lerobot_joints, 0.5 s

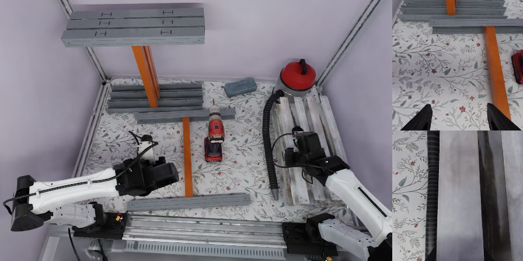R joints 19 65 42 -36 12 13, 276 -335 126, 56 -2 -83, 4 -100 5, 33. L joints -70 78 65 -64 -42 -72, 195 193 197, 70 8 -71, 11 -99 0, 63. Camera -99 15 955, 49 3 -87, 5 -100 -1
{"right_j1.pos": 19.4, "right_j2.pos": 64.8, "right_j3.pos": 42.3, "right_j4.pos": -36.2, "right_j5.pos": 11.5, "right_j6.pos": 13.3, "right_grip.pos": 35, "left_j1.pos": -69.7, "left_j2.pos": 78.3, "left_j3.pos": 65.1, "left_j4.pos": -64.4, "left_j5.pos": -42.2, "left_j6.pos": -71.9, "left_grip.pos": 67}

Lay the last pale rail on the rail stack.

{"right_j1.pos": 19.3, "right_j2.pos": 66.1, "right_j3.pos": 38.5, "right_j4.pos": -31.4, "right_j5.pos": 11.6, "right_j6.pos": 12.8, "right_grip.pos": 10, "left_j1.pos": -69.7, "left_j2.pos": 78.3, "left_j3.pos": 65.1, "left_j4.pos": -64.3, "left_j5.pos": -42.1, "left_j6.pos": -71.9, "left_grip.pos": 69}
